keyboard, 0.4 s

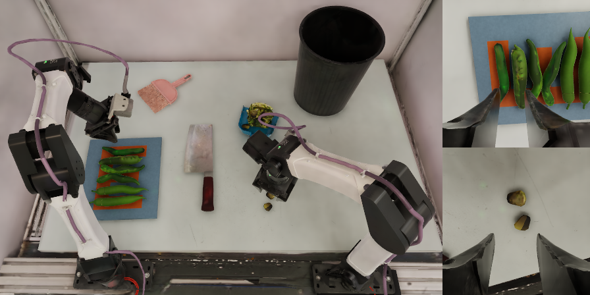R 119 899 390, 10 96 27, 86 5 -50, 45. L -308 819 531, 57 82 -2, -1 -1 -100, 26. Camera 968, -2 86 51, 100 2 0

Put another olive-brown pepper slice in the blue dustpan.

R> a2 f6 s2 e1
